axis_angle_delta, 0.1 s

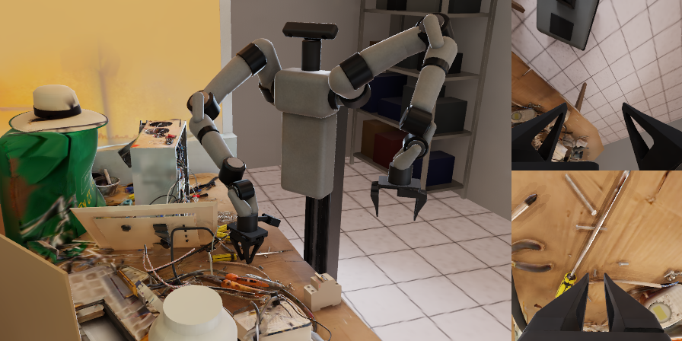R 445 60 22, 5 -1 -100, 20 98 0, 24. L 239 392 170, 0 0 -100, -37 93 0, 89. Base. Camera 1388 790 713, -76 -56 -34, -59 80 0

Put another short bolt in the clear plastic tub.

right position: 0.4 0.8 0.6; rotation: 0.23 -0.33 -0.92 4.8; gripper: 2.4
left position: 0.0 0.0 0.0; rotation: -0.99 -0.04 -0.14 0.1
